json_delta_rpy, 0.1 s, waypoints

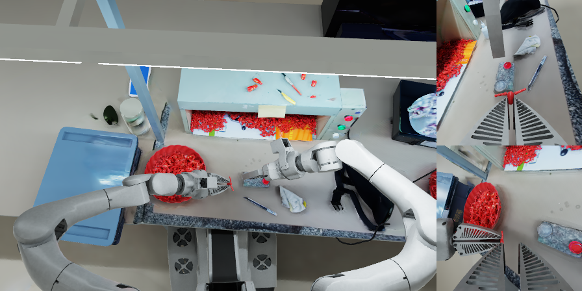R 443 -104 160, 10 61 -78, 22 -78 -58, 25. L 435 -20 103, 19 -68 -71, -97 0 -25, 8. Camera 73 14 1308, 40 -1 -92, -5 -100 -1

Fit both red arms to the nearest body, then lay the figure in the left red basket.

{"right": {"position": {"x": 3.5, "y": -10.2, "z": 8.0}, "rotation": {"roll": -0.2, "pitch": -0.6, "yaw": 0.3}}, "left": {"position": {"x": -2.8, "y": -1.1, "z": 1.1}, "rotation": {"roll": 2.1, "pitch": 1.0, "yaw": 0.1}, "grip": 0.00}}
